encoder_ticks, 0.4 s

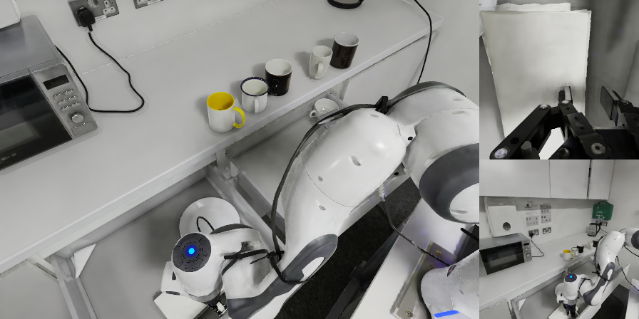R joints 20 41 20 -111 -24 147 -26, 460 392 -151, -2 -2 -100, -99 13 2, 39. Camera 277 491 710, 39 -46 -80, -76 -65 0
2279,2517,2272,788,1779,3716,1750,39

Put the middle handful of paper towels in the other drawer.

2281,2521,2269,790,1774,3737,1754,0
